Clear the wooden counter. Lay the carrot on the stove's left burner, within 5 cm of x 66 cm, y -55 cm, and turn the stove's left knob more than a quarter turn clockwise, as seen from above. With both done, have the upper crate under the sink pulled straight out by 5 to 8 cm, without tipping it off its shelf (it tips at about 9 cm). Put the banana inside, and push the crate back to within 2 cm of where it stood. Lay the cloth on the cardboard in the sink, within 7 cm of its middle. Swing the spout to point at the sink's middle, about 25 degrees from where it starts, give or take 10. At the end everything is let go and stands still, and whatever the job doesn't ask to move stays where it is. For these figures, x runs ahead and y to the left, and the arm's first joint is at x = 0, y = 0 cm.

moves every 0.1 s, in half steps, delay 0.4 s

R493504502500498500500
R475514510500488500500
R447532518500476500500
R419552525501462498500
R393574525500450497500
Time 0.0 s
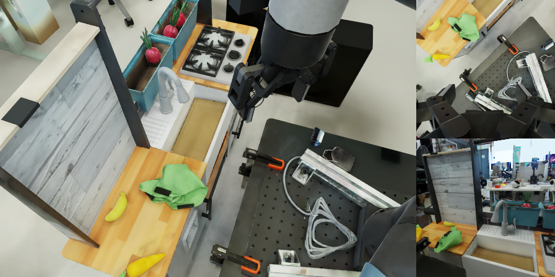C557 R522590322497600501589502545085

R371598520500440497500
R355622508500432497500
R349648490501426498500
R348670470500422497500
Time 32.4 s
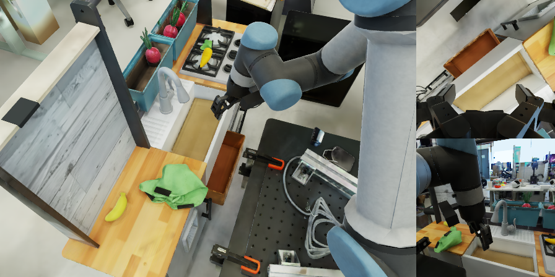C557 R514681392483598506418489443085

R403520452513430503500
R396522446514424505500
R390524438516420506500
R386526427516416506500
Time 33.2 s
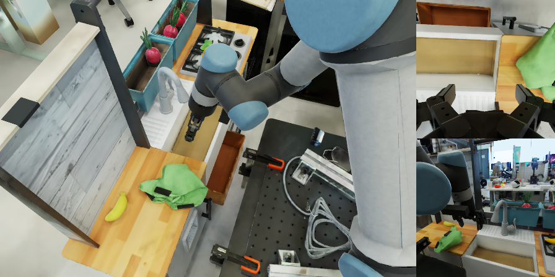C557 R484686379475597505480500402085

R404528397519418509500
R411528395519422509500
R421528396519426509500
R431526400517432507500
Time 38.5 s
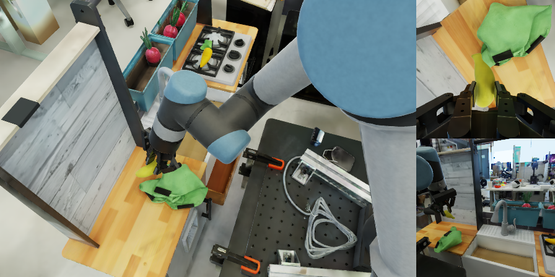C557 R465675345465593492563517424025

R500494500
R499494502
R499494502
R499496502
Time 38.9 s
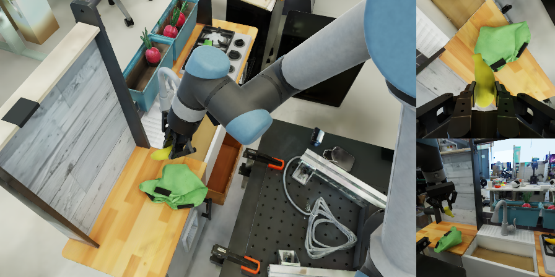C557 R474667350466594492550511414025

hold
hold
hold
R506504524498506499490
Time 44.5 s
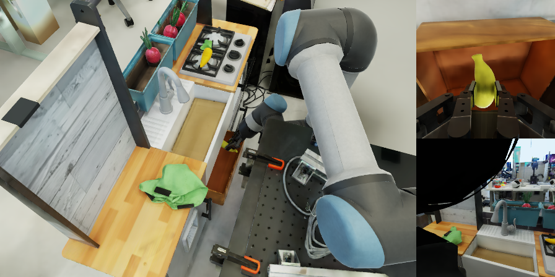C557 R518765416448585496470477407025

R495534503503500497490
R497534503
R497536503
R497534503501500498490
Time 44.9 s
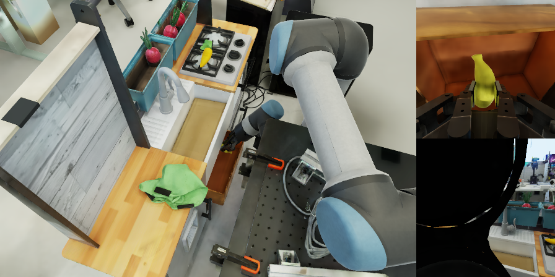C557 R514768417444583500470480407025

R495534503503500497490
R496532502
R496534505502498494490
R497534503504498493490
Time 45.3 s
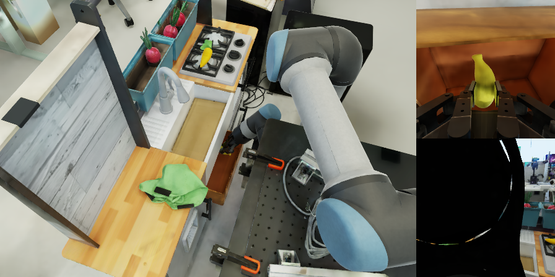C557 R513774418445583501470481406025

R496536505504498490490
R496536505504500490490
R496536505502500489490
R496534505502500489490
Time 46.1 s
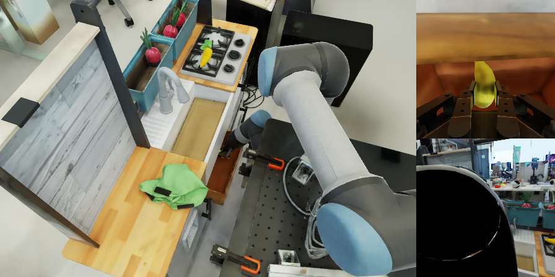C557 R511786420452588504470488406025

R479526503502502504490
R477528501502500504490
R484520500
R490514499
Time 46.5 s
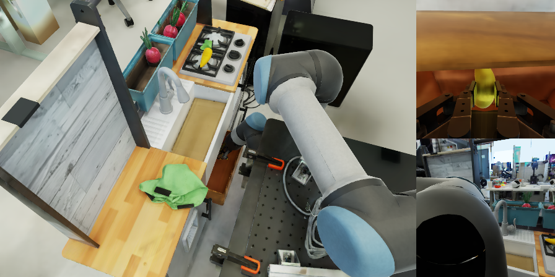C557 R509791421454589505470490405025

R493510499
R494508500499500502525
R497506497499500502525
R500502497498500499525
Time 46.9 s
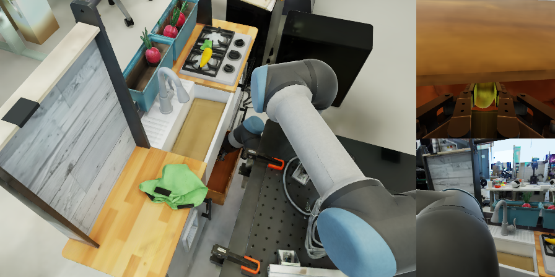C557 R506795422452587506470490405025

R500504497498500499519
R500502497498500499506
hold
hold
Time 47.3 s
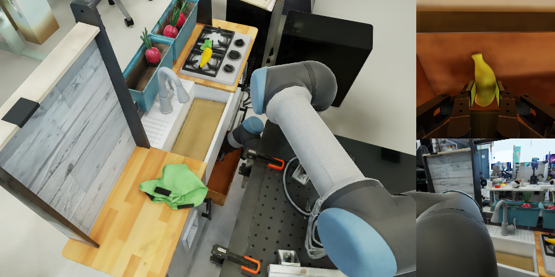C557 R505796422451587506470490405037

hold
hold
hold
hold
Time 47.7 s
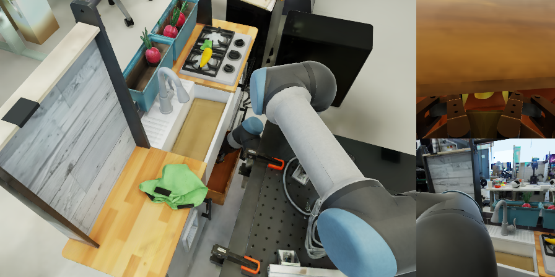C557 R505796421452587506470489405050

hold
R513476501
R525454498
R545416497
R555396498
R541422499
R519464503
hold
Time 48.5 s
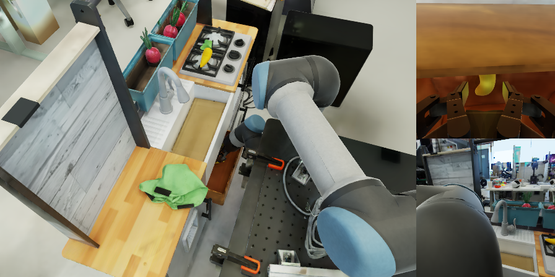C557 R508791421452588505470489405050

hold
hold
R516484490493500499500
R534468479484498497500
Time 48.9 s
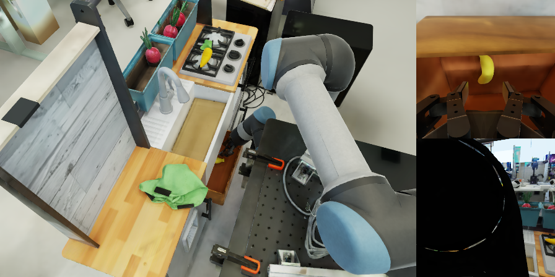C557 R514780421452588505470489405050

R546456471478498494500
R547454474478498494500
R538464478483498495535
R531474482487498497535
R527482484490498496535
R527484484489500498522
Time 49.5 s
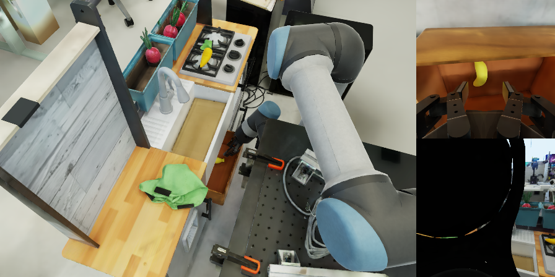C557 R520775417454589497470481406050

R527482484489500498509
R524484484490500499500
R524482484491498498500
R520498483493498499500
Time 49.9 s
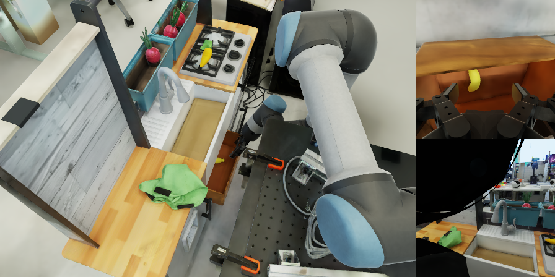C557 R525770413456589489471474408081

R517512483
R513524482
R513528482
R513530479
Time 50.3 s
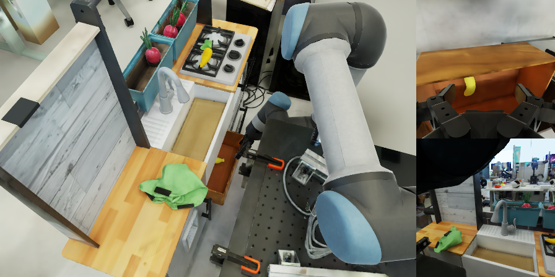C557 R529767410456588483471468410085

R514530478
R513530476
R509522484
R502524486
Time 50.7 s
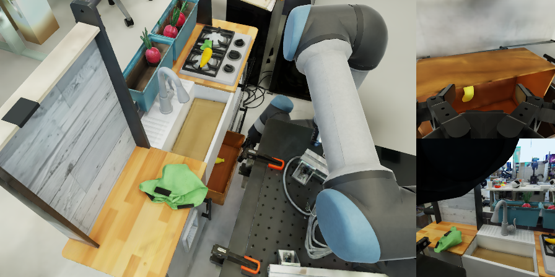C557 R532771408456588482471467410085

R497528492
R494536489
R494538489
R492536488
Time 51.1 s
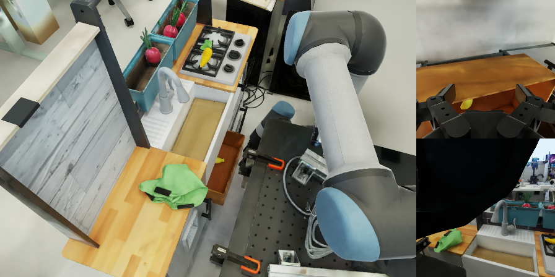C557 R533775405456588482471467410085

R494538489
R494526492
R486514495502500501500
R475504502500502503500
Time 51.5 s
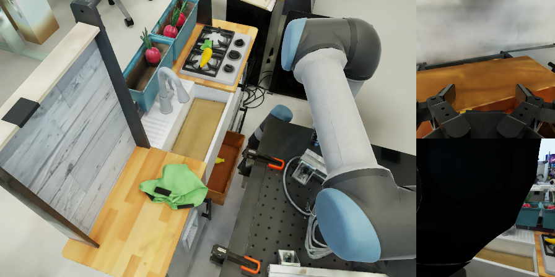C557 R532780404457588482471468410085

R466504505
R466506505499502504500
R466506502
R466506502500502506500
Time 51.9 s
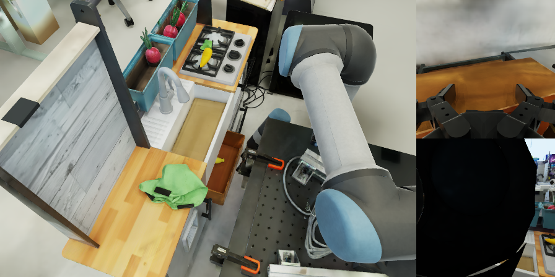C557 R531783404456588483471468410085

R468504504
R469504502502502504500
R468504504
R468504504502500504500
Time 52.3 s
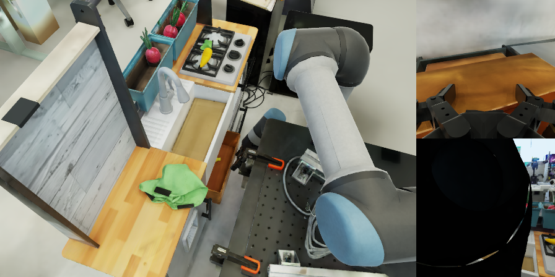C557 R525783406454587483471468410085

R466504505499500504500
R468506504500502506500
R465506504
R469506502500502503500
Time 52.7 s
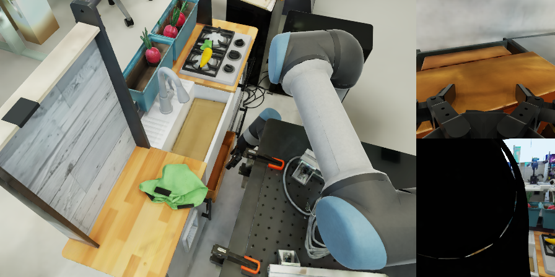C557 R520783408452586485471468410085

R513478501491498498500
R555450498483494493500
R581416505476492487500
R576402513479492487500
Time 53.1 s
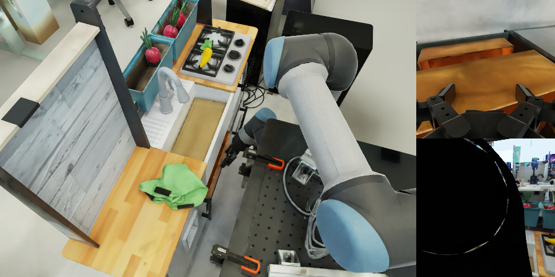C557 R514783410450585486471468410085

R558386522484494488500
R544380525489494491500
R532374531491494492500
R529374531491494492500
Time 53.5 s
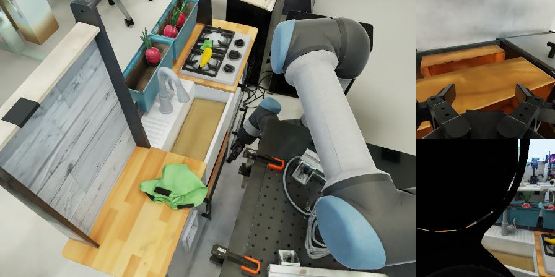C557 R522774410454586476472461412085

R521372524491496492500
R515370516491496492500
R500370500501494490500
R488370489512492486500
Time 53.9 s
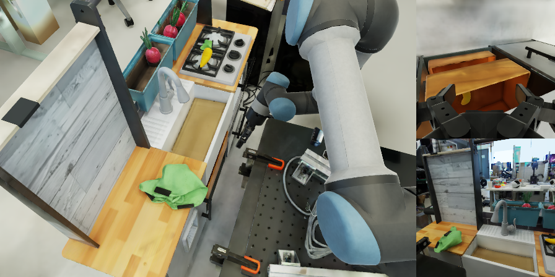C557 R530753415460586468473455415085

R470378471524490484500
R461384463531490482500
R452390452534488482500
R448394447533488481500
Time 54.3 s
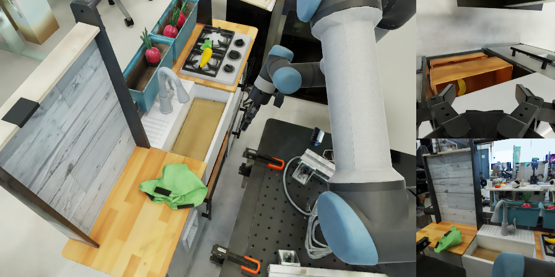C557 R532730417466587464473455415085

R447396445531490482500
R445396444531490482500
R449400450532490485500
R450406451530490484500
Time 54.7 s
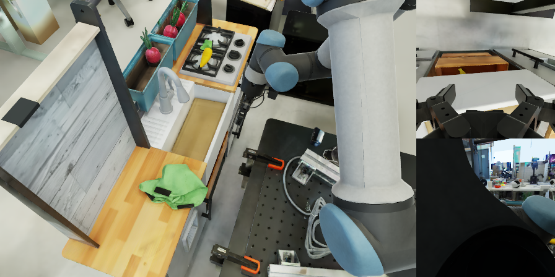C557 R525709410478595479475474407085

R471442469519494490500
R486474485508498494500
hold
hold
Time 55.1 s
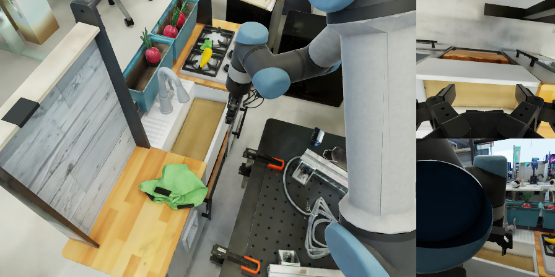C557 R515691401488599497480495402085

hold
hold
R482504490500498500500
R434514463498492499500
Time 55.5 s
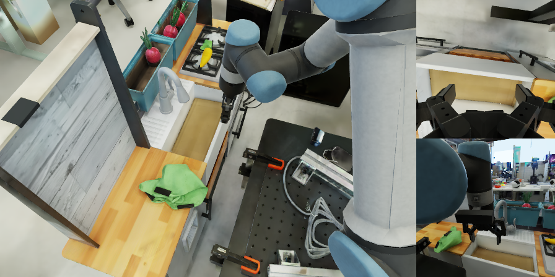C557 R513686398492600503482501402085

R369526419498482496500
R314538372495474493500
R290548329497470492500
R294552301498470490500
R321552292501472490500
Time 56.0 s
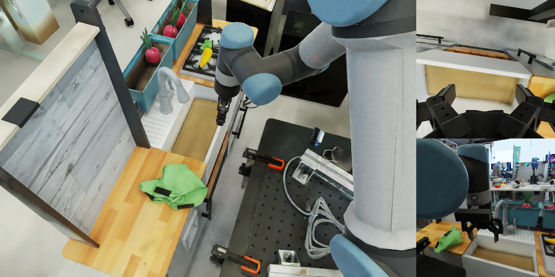C557 R506687394492600502484501401085

R363542316499476492500
R415530372500484494500
R463516439500492497500
R493508483
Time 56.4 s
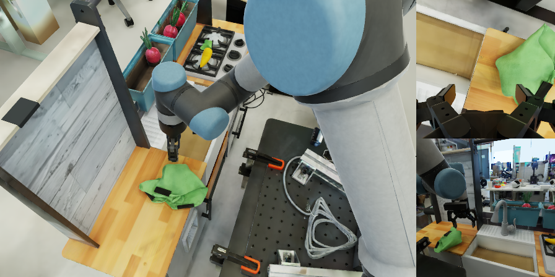C557 R470695364497600500502500400085

R503504500
hold
hold
hold
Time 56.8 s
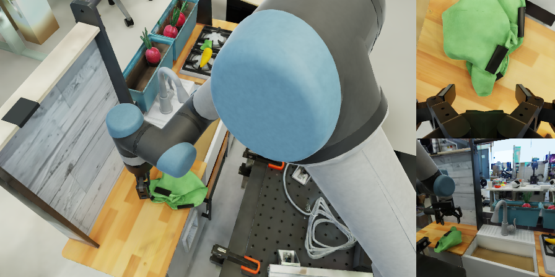C557 R455699343500600500512500401085

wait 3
R497512500
R494524500500498500500
R493534499
R492532501500496500500
R492526501
R493526499
R496528499
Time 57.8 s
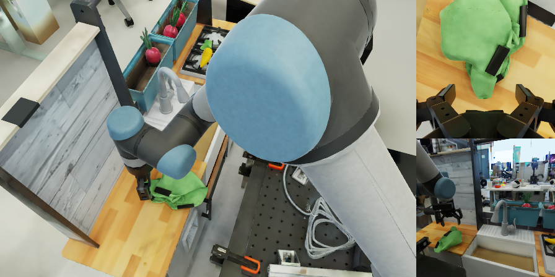C557 R455702343500600500512500401085

R496530499
R497524500
R497518500
R497508500502500501460
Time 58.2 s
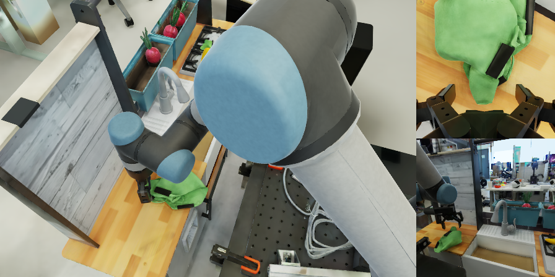C557 R455707344500600500513500401085

R494502500502500501460
R496498499500500500460
R496498499500500500460
R498500499500500500460
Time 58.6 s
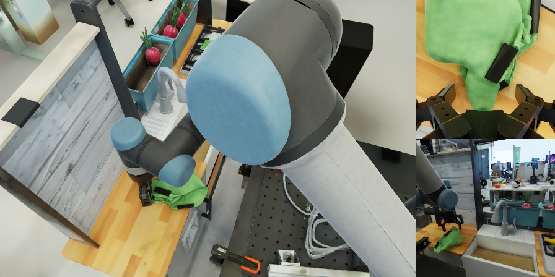C557 R455712343500600500513500401085

R498500499500500500460
R500500497500500500460
R500500497500500500463
R500500497500500500464
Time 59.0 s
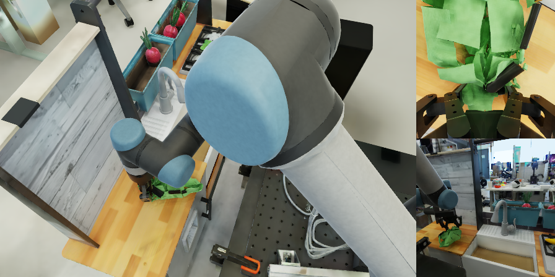C557 R454712344500600500513500401046

R500500497498498499465
R500500497500498500466
hold
hold
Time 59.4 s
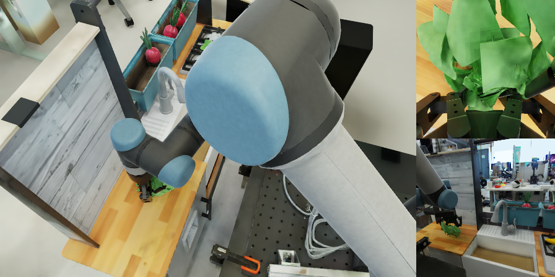C557 R454712344500600501513501401035

hold
hold
R502470504
R505440507
